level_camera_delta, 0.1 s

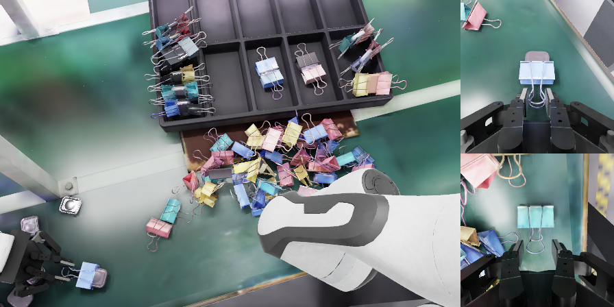R 110 877 159, -33 94 -4, 8 -2 -100, 38. L -355 896 92, 59 80 -12, -16 -3 -99, 22. Camera 936, 0 93 37, 100 0 0

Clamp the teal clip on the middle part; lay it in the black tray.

R495508502501501498501 L503496492501499506478
